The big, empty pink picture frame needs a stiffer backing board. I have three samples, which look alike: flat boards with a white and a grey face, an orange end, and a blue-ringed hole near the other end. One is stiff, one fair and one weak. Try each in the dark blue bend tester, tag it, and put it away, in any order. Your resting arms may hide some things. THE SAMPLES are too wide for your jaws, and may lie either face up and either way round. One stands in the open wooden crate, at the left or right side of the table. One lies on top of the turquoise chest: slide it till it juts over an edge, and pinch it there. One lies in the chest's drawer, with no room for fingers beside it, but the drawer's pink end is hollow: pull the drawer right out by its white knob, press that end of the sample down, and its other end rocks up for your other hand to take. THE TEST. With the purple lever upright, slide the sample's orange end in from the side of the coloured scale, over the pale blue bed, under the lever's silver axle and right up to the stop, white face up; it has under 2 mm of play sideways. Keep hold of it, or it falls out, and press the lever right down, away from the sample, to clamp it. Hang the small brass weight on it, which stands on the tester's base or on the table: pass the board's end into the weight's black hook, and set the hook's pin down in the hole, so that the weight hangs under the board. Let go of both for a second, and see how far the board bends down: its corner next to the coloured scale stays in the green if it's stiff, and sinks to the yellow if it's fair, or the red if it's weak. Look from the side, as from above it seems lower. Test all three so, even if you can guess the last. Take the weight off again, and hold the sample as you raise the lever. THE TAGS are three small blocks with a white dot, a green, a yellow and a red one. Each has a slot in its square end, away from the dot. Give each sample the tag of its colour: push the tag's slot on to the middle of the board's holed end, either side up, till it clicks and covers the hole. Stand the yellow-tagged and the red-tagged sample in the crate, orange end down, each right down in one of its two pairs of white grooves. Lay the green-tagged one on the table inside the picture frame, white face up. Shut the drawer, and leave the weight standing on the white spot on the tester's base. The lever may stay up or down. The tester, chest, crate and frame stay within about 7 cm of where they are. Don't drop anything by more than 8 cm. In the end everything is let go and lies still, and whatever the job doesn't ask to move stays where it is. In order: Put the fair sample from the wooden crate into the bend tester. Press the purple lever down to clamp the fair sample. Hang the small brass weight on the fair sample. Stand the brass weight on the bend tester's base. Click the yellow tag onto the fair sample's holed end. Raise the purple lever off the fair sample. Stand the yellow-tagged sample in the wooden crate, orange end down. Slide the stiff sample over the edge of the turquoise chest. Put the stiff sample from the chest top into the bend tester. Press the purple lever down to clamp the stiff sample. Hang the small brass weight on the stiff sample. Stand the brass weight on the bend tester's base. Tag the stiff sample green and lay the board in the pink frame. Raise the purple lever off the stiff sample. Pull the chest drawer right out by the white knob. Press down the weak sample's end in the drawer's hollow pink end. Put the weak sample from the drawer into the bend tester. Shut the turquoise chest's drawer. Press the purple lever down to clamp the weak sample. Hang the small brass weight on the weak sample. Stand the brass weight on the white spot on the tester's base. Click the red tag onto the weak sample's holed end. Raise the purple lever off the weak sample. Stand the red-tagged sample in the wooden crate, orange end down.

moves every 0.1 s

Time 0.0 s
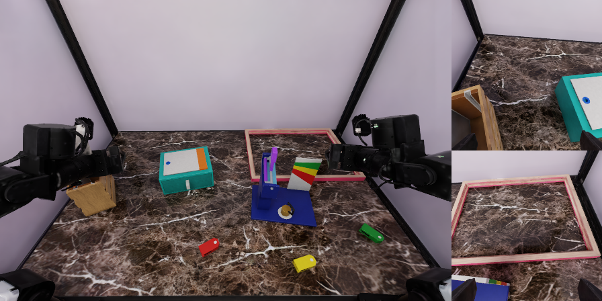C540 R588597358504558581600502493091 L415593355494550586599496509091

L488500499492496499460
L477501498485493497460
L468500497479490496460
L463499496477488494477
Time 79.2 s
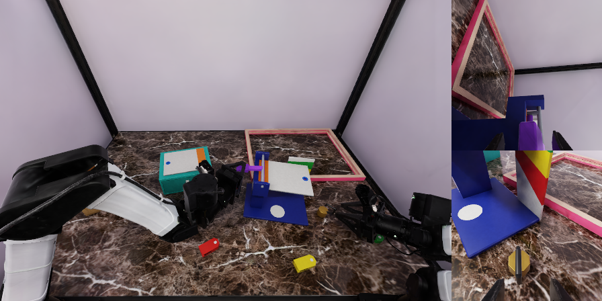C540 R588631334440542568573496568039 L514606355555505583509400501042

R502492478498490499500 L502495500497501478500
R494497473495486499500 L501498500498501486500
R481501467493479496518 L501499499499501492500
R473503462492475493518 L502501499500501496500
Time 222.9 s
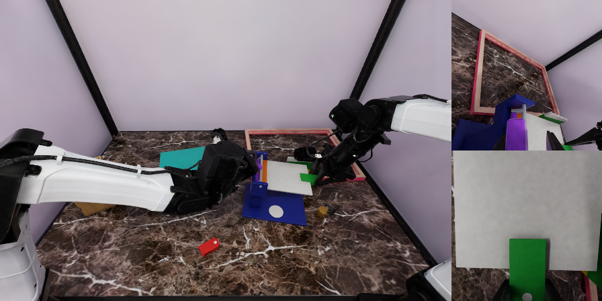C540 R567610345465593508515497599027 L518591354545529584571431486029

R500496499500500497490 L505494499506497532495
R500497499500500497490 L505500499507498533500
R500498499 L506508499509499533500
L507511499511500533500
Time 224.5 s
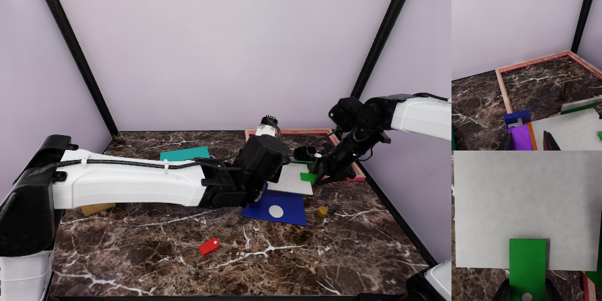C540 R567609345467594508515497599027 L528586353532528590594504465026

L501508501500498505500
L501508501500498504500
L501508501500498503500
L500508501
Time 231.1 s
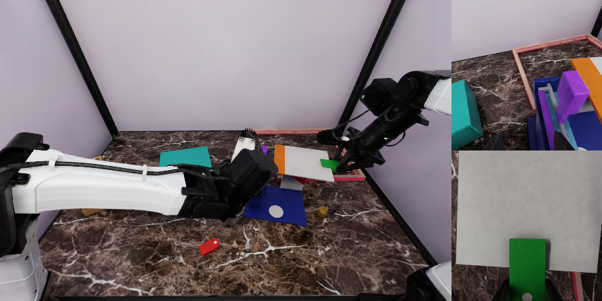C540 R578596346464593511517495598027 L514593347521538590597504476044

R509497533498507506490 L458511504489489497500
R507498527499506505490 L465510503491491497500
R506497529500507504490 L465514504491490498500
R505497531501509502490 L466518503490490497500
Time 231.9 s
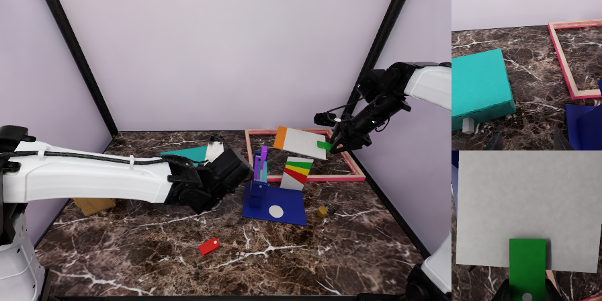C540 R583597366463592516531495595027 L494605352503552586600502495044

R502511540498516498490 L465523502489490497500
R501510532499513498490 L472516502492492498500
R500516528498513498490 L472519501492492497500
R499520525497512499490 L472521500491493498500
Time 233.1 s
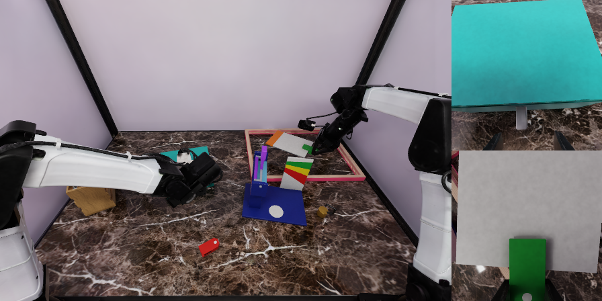C540 R584620388469594516554503584027 L469625357484568571598503519044

R497531527503506498490 L492522504496497498500
R497538527503506498490 L492522505496498499500
R498535525503505498490 L495519504497499500500
R497527523504504498490 L499515503
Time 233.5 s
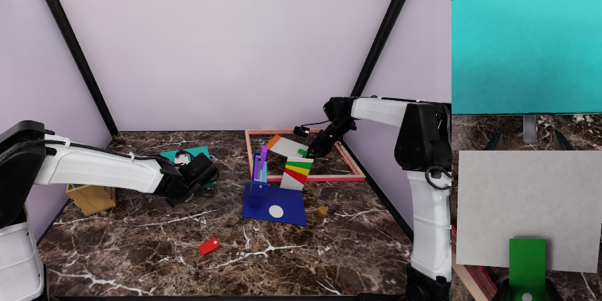C540 R584632394471594518557502582027 L467629359482569570598503522044

R497521519504504498490 L501512503
R497517516504503498490 L501511502
R498512513504503498490 L499512504
R498510509503503499490 L499512504
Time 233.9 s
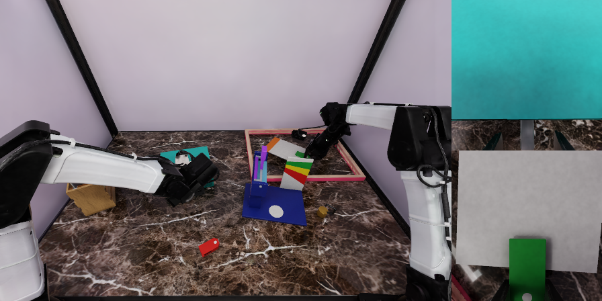C540 R584637398471594520558500581027 L467630360483569570597502523044

R499510506502503499490 L499513505499502502500
R499512503 L499513504499502502500
R500515501 L500511502499502502500
R501517499499503500490 L499509500498502502500
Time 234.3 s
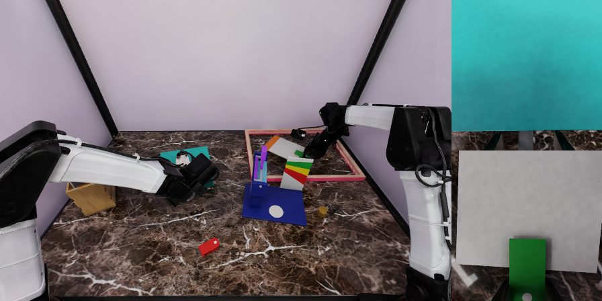C540 R584638401471593523559498581027 L467632362483569570597502522044

R501517498 L499508499498502502500
R501515497 L499507499498502502500
R499511497 L499507499
R499509496 L499507498
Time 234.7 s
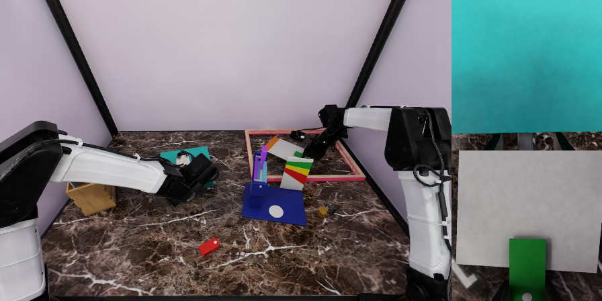C540 R584640401471593524559498581027 L467632362483569570598502521044

R499508495 L499506498
R499508495 L499504499
R499508495 L500501500
R499507495
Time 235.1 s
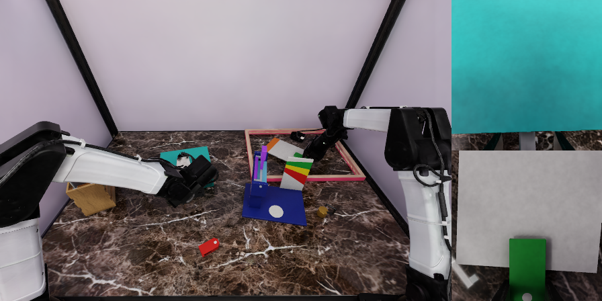C540 R584641400471593523560499580027 L466634362483570569598504520044

R500504497
hold
hold
hold
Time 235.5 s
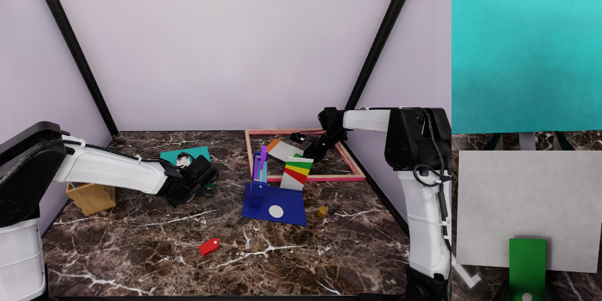C540 R584642400472593522561499579027 L466634362483570569598504520044

hold
hold
hold
R500499500501499500529 L500499500500500499460
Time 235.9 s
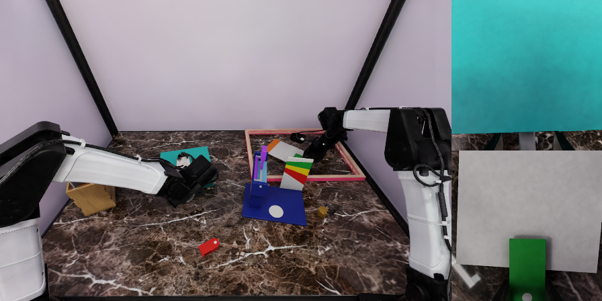C540 R584642400472593522561499579027 L466634362483570569598504520037

R500499500501499500529 L500499500500500499460
R500499500501499500527 L500499500500500499471
R500498500 L500499500500500500489
R500498499 L500499500500500500489
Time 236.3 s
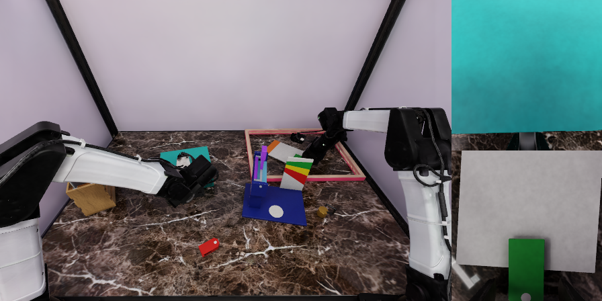C540 R584643400472593523561499579055 L466634362483570569598503521012

R500498499 L500499500500500500489
R499498499
R499484500 L504497485
R499470500 L508495471501501501490
R500469500 L508495470
R500454502 L508496459
R500443503 L509495456
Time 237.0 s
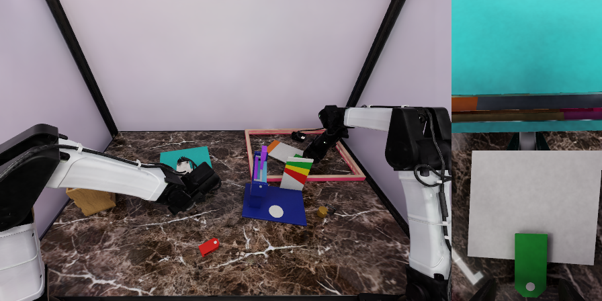C540 R584639399472594521561501579055 L468634355483570570598503521012

R500449502 L507495463
R500459502 L507496459
R500475499 L508496457
R500485498 L506496464
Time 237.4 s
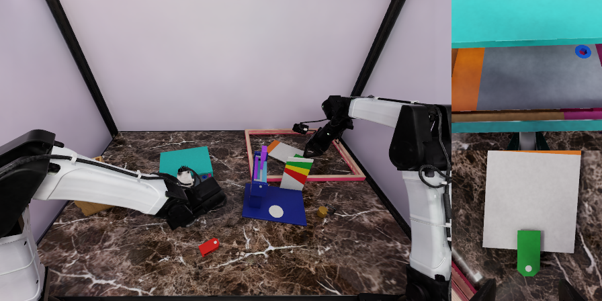C540 R584631399472594522561500579055 L470634345482570570598503522012

R500486501 L507496463
R500486502 L506497467501501500490
R500486503 L506497467
R499488503 L505497474
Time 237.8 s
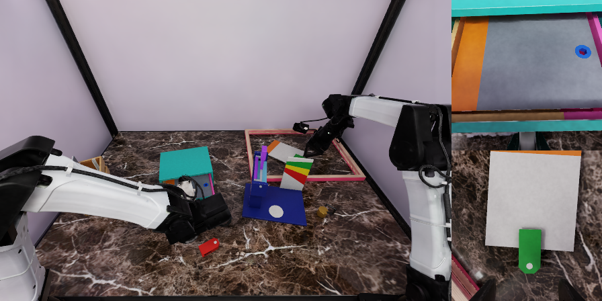C540 R584629399472594522560500580055 L472634336482570570598503521012

R499491502 L504498477500500500490
R500494501 L503498480
R500498501 L503498480
L503499481
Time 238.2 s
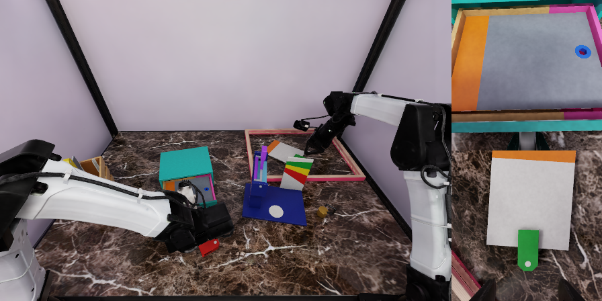C540 R584627400472593523560498580055 L473634332483569570598503521012

L503499482
L502499483
L502500483
L502500484
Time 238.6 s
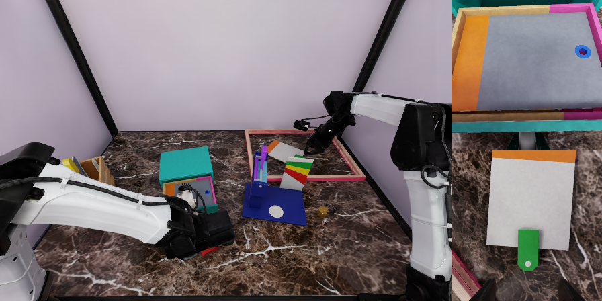C540 R584627400472593523560498580055 L473634329483569570598503521012

L502500487
L501500490
L501500492
L501500493
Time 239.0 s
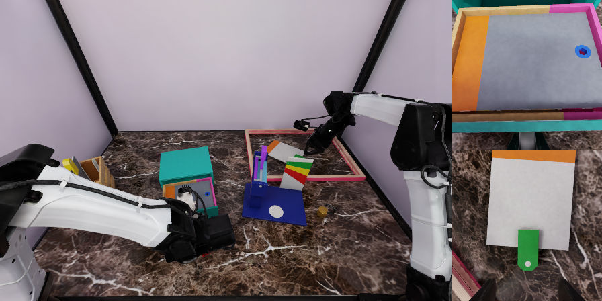C540 R584627400472593523560498580055 L473634328483569570598503521012

L501500493
L501500493
L501500494
L500500497
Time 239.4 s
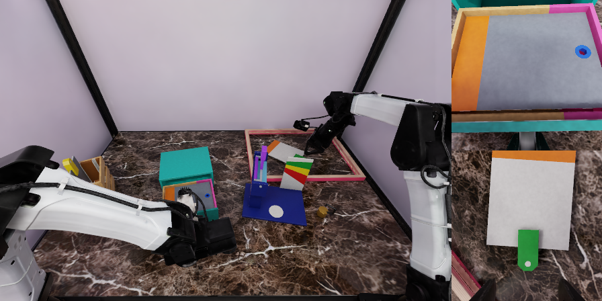C540 R584627400472593523560498580055 L474634326483569570598503520012

hold
hold
hold
hold
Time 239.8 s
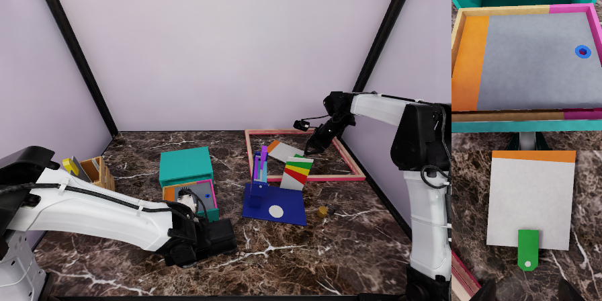C540 R584627400472593523560498580055 L474634326483569570598503521012

hold
hold
R494490492497501498460 L500500501499500500523
R488480483495501495460 L501500500499500500523
R482470475493502493460 L501500500499500500521
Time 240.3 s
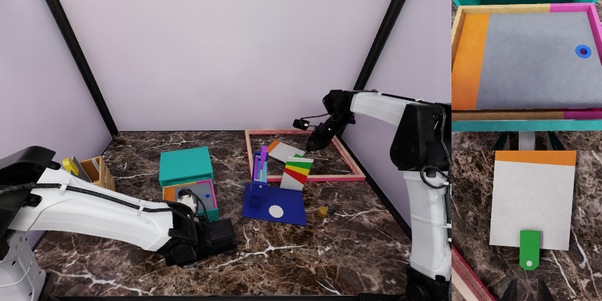C540 R583625399473594522560498580013 L474634326483570569598502522033

R484473474492502493484
R484468470493504493491
R488465469493506493500
R487464465492507492500
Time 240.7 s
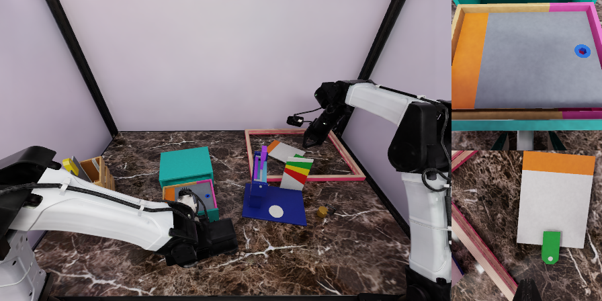C540 R576617393477596517559499581000 L474634325483570569598502522034

R490469471494506493500
R481463467495507495500 L502484487499501500500
R475459462494509497500 L504469474498502498500
R469458464496511500500 L499467480497502494494
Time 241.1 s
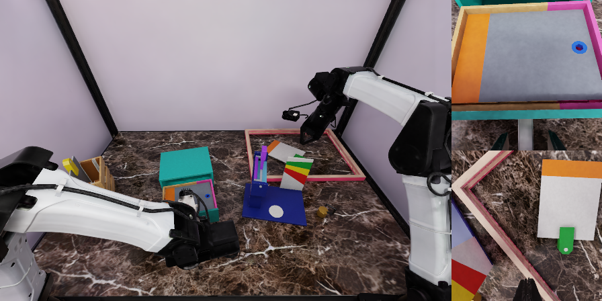C540 R568606386480597515562500579000 L475631322484571569598504519033

R466459468497511503500 L492470489495502489494
R468466471498512504500 L484477503494501487495
R478476479497511504500 L481488508495500490500
R475480484498511506500 L487492509494502490500
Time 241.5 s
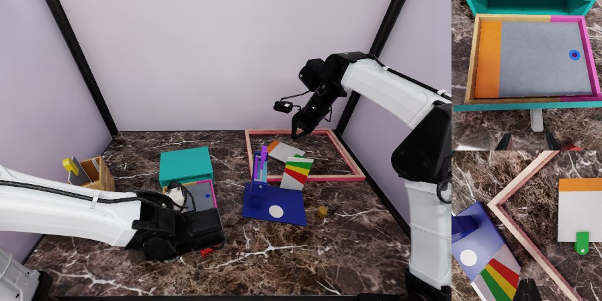C540 R557597379477596517566502575000 L471624321491575565598495519028

R469480487499511508500 L492493508494505488500
R462477489501511510500 L492490509494506486500
R465478491502510510500 L495489508495506487500
R462479495503510511500 L498488508495507486500
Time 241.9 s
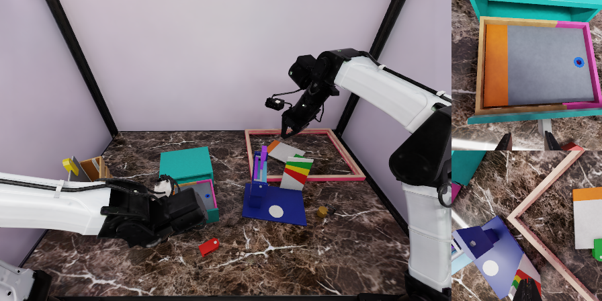C540 R547593376472594518571507570000 L467621324500580560597486517028

R461481498502511512500 L498490509495507485500
R456484500502512513500 L494491510494507485500
R462487501501510511500 L497491508496507487500
R460492502501509511500 L500489507496508486500
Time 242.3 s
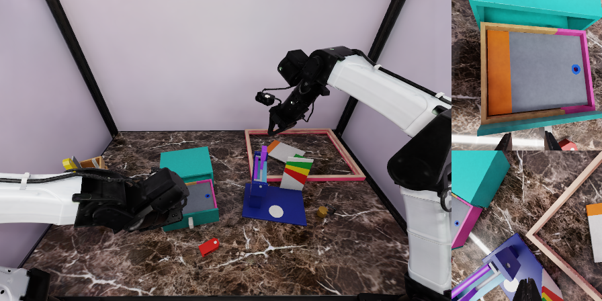C540 R535589375464591522574513566000 L464619327511583555596477516028

R459496503500510511500 L500491506496509485500
R453501505499510511500 L496492508494508484500
R459504504499509509500 L499491507496507486500
R457509504498509508500 L502490507497508485500
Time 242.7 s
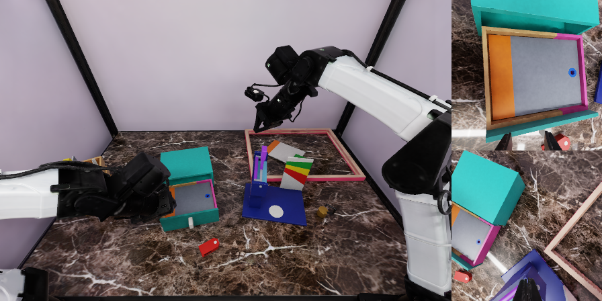C540 R523586374457587526576519562000 L461617329522584549593467514028

R458515505498511507500 L502492507496509484500
R453518505498512507500 L497492509495509482500
R462517506499510505500 L500490507497508485500
R463519505499510504500 L503489505498510484500
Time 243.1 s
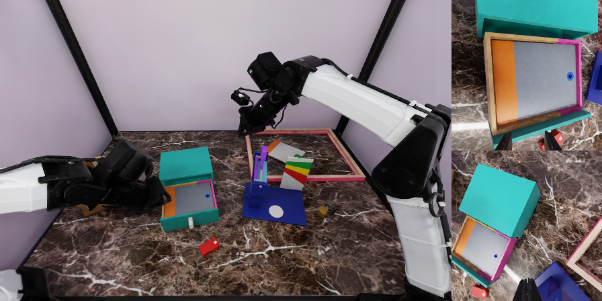C540 R511589372453584526578526557000 L458616332532584543590458515028

R464520505499511503500 L505491505498511484500
R459522503498512503500 L500491508497510482500
R465521503499511502500 L501491507499508484500
R466526497498511501500 L503491505499510484500
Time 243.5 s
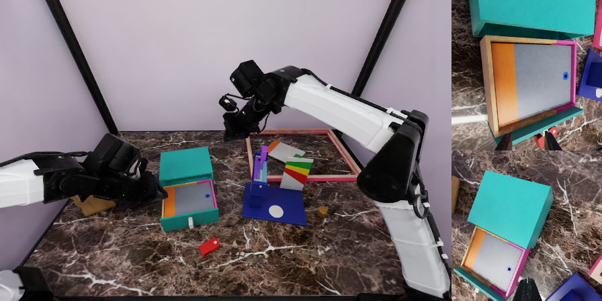C540 R500592370452583527580530552000 L455616334543583536585450515028

R469529495498512499500 L503492505498511483500
R468533494498514498500 L500492508497510482500
R473535496498512497500 L501494507499509484500
R476539493499512495500 L503494505498510484500
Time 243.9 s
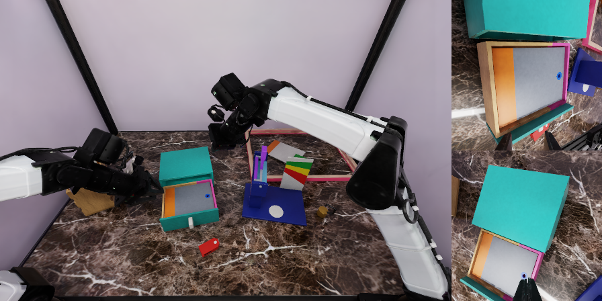C540 R491599365454585528583530546000 L453615336553579530579441515028

R480536492500513494500 L504492506499511483500
R480538488501514492500 L500490510498511482500
R484538490500512492500 L502489509500509484500
R490544486500512489500 L505488508501510484500
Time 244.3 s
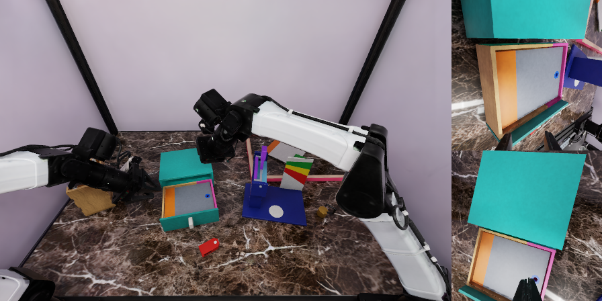C540 R484606359461587530588526540000 L450616339563575523573434517028

R498543485501512486500 L508487507502510484500
R503544482503513484500 L507489510501510484500
R507543484502512484500 L507490510502508486500
R510547482502511482500 L511491508504507489500
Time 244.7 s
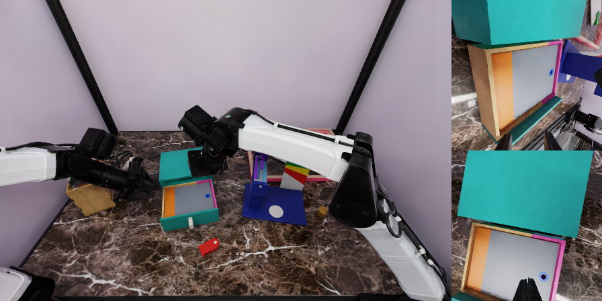C540 R481612352469589534592518535000 L450616340570570517567428517028

R516547485502510481500 L514491505505506491500
R520547488502510480500 L515492505506505493500
R520544489502509481500 L515494505506505494500
R519540490502508483500 L514494505505504494500
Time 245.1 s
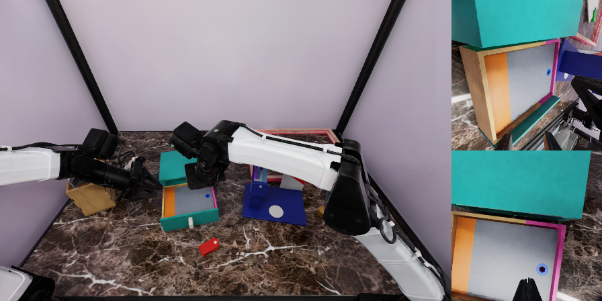C540 R482619348480591536595508531000 L452617341571568516566427515028

R517532494502506486500 L512494504505503494500
R515529498503506489500 L509493504504502494500
R513529501503505491500 L508493503504502494500
R512530501503505492500 L507493502503502495500
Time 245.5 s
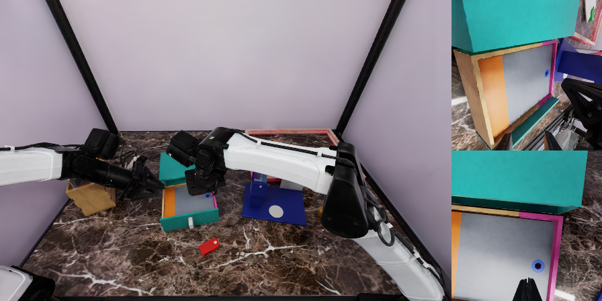C540 R484622346486592537596503529000 L453617342572567517566426513028

R508527502503504494500 L507494502503502495500
R506524503503504496500 L506495501502502495500
R505523503503503497500 L505496500502502496500
R506521503503503496500 L503499499
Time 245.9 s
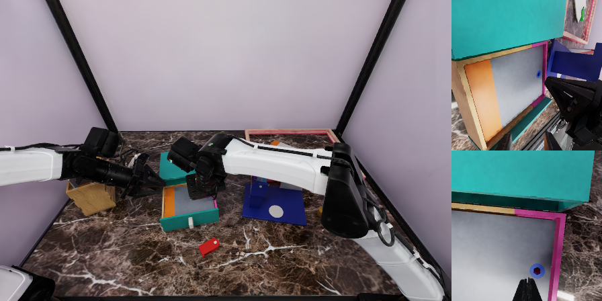C540 R484627346487592537596502529000 L454615342575564517563423510028

R506516503503503496500 L501501498
R505511503504503497500 L500502498
R506510503503503497500 L499502499
R507511503503503496500 L499502499
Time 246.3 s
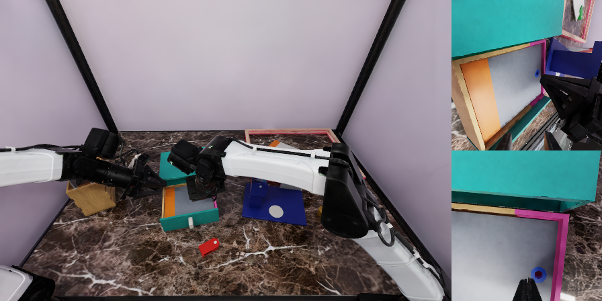C540 R483628347487592537596502529000 L455615342576563517562422510028

R508510502503503496500
R507509501503503496500
R506507501502502497500
R502502501
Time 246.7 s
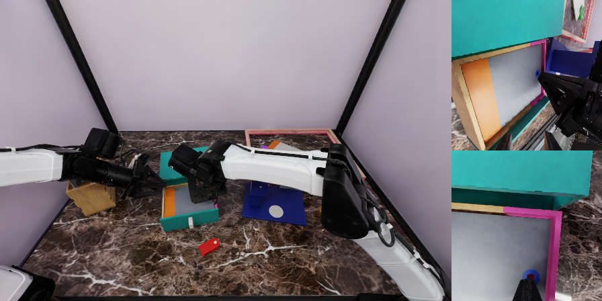C540 R485630347490591540596498527000 L455615342576563517562422510028

hold
hold
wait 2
R500505499499501500500
R500510499
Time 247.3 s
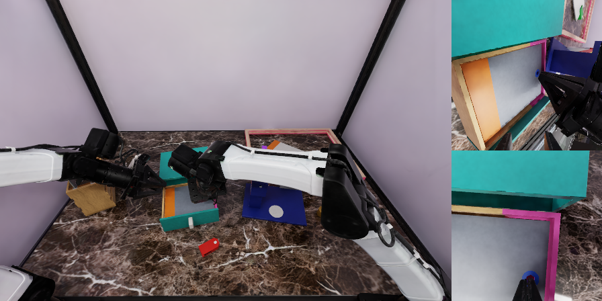C540 R485630347491591541597498526000 L455615342576563517562422510028

R500513498
R500515498499501499500
R499512498
R499511498499501500500
